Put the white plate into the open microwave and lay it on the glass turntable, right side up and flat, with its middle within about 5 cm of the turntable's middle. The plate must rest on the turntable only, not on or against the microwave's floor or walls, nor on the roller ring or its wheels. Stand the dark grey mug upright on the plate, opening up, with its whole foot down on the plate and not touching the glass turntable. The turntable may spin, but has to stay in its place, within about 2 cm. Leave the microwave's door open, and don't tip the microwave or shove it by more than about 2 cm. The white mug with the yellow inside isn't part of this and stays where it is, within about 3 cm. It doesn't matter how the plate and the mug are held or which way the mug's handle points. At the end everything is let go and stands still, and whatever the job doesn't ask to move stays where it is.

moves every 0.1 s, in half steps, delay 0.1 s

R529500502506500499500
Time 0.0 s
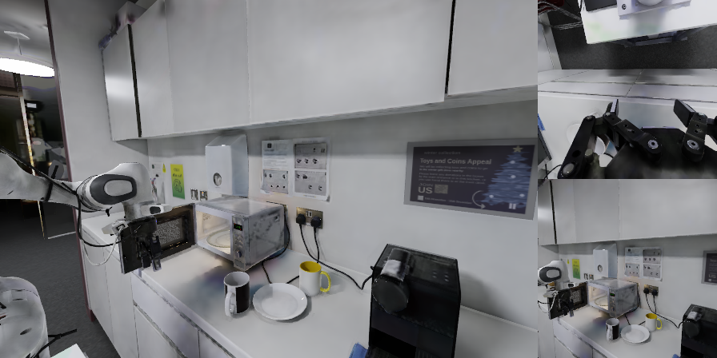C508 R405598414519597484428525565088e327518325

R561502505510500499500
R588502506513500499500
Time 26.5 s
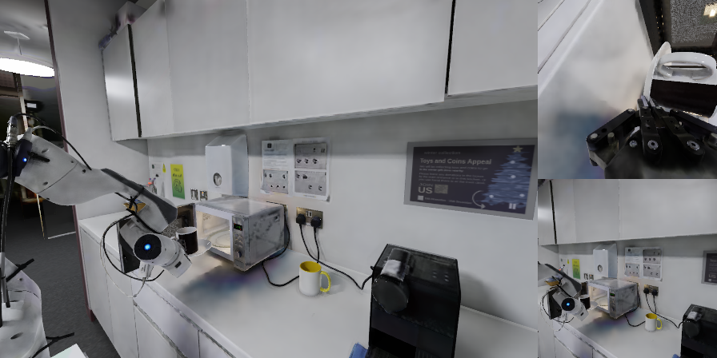C508 R410613469496553585497415553003e349506354

R497502493
R497504493
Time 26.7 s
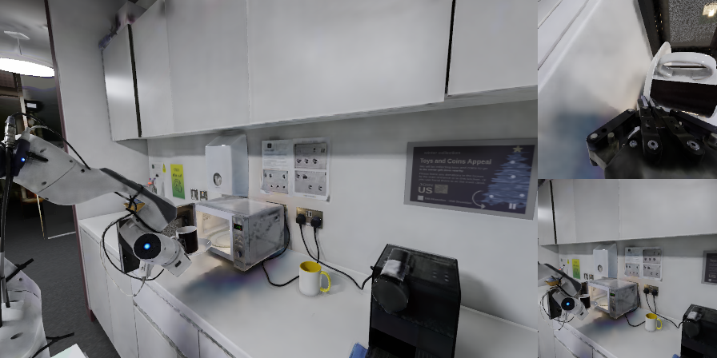C508 R410612470496553585497415552003e349506354

R497506493
R498504496
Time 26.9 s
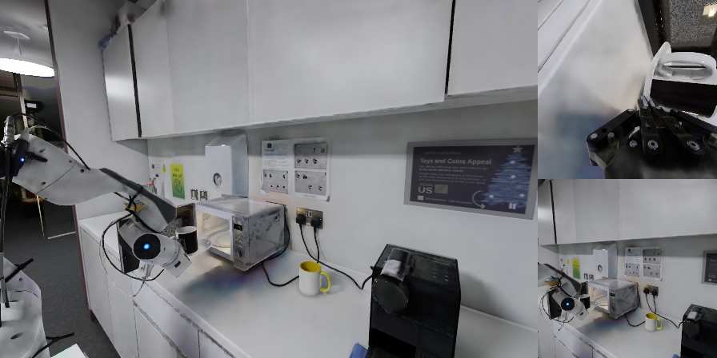C508 R410613469496553585497415553003e349506354

hold
hold
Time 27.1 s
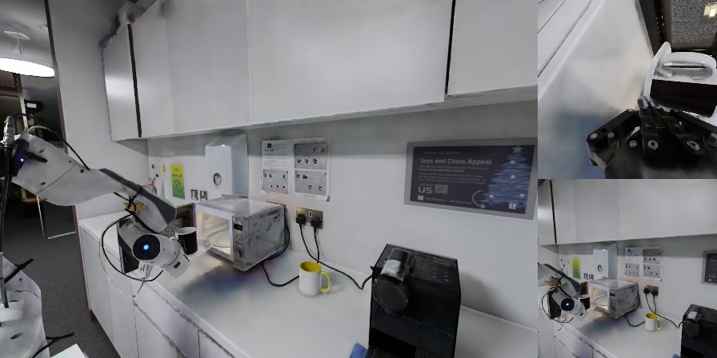C508 R410613469496553585498415553003e348506354

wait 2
R501498532500506500497
R504498561500510500497
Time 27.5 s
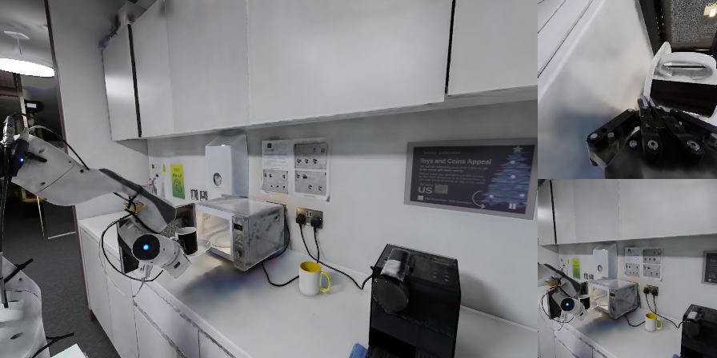C508 R410613469497553585498415553003e348506354

R505498571500510500497
R512504590498510499497
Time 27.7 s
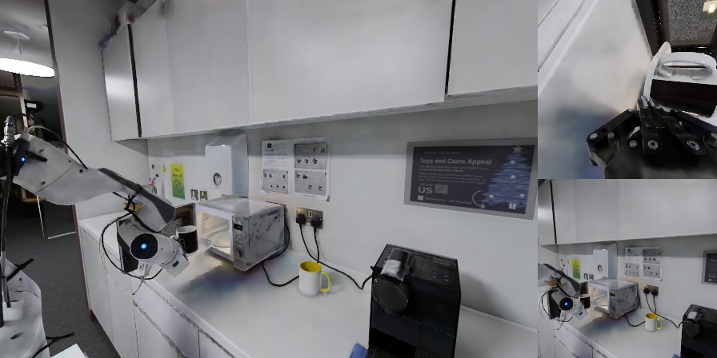C508 R410612471499552585500415552003e348506354

R522512601498512499497
R526518590497510498497
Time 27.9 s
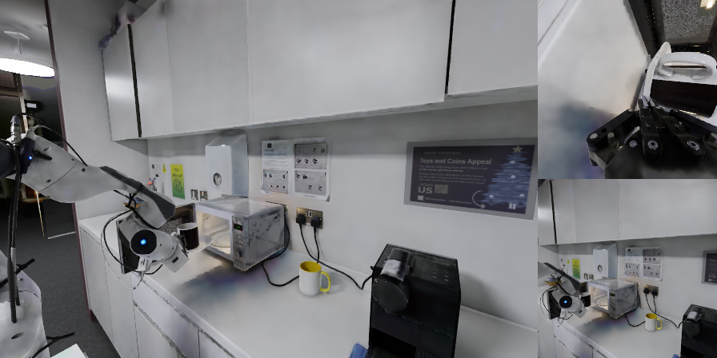C508 R409610476501552586501414551003e349506357

R538522594496508500497
R550524597496508500497
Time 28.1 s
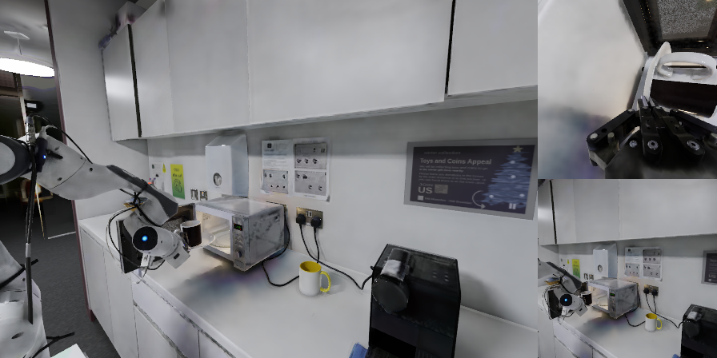C508 R410610482504551586503414551003e352505361

R546524581497506498497
R556524584497506498497
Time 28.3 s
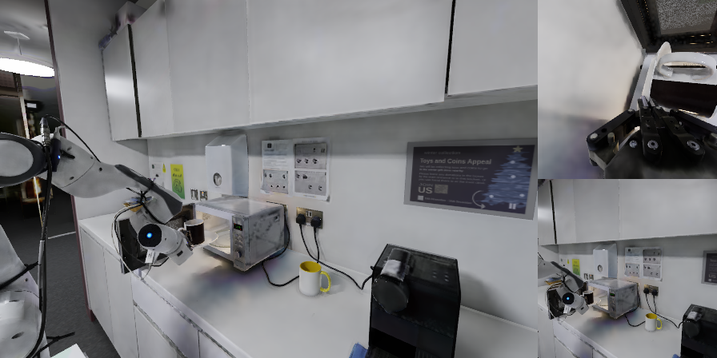C508 R412610487505551586504414551003e356506365

R561526588495506497497
R551524572495506497497
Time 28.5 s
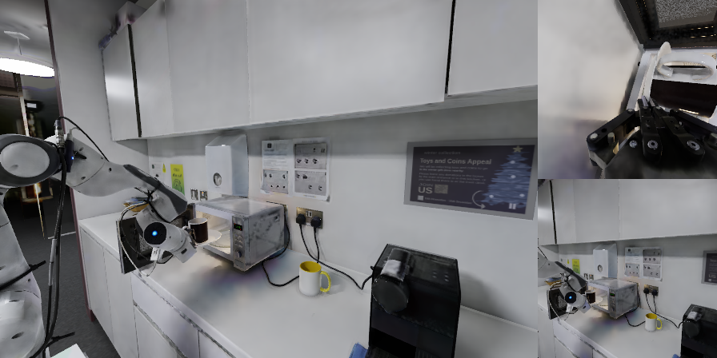C508 R415610492507551586505414551003e359506369

R557524578495506497497
R559524582497506498497
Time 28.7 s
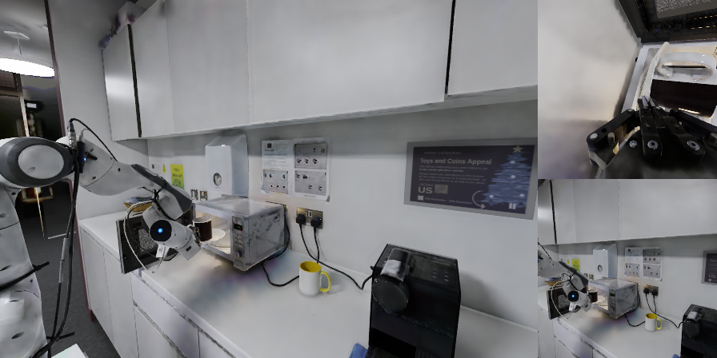C508 R419610496508552585506414551003e363507372

R550524567497504498497
R555526574497504498497
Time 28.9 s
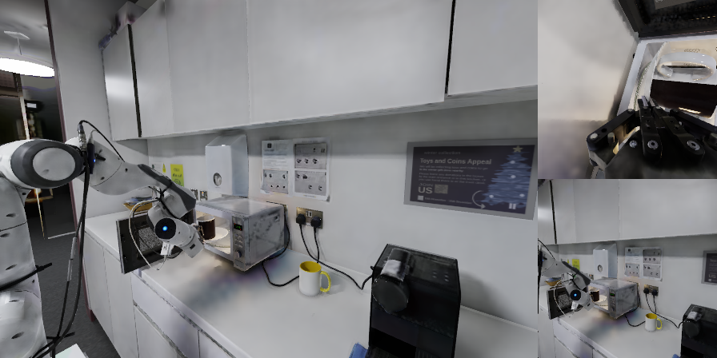C508 R422610501509551585507414551003e366508376

R561528580495506497497
R552528568495504497497
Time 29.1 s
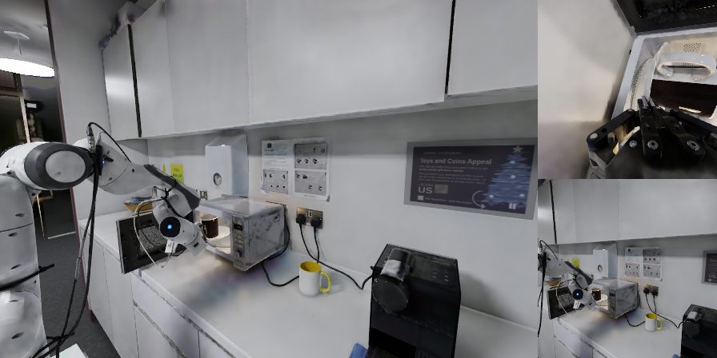C508 R425609505510551585508414551003e369509379

R557528576495504497497
R558532577495504497497
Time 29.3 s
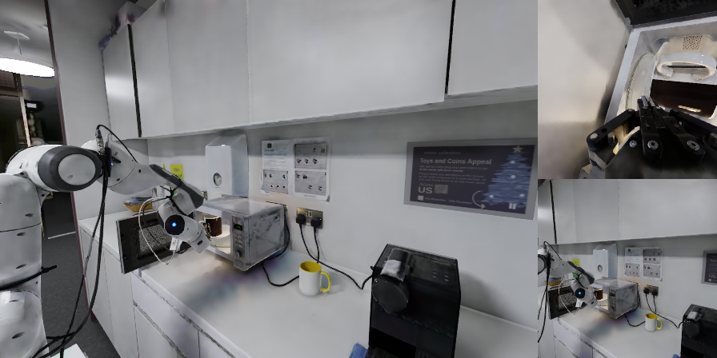C508 R428609509512551585509414550003e372511382

R551532565495504497497
R551540562493502496497
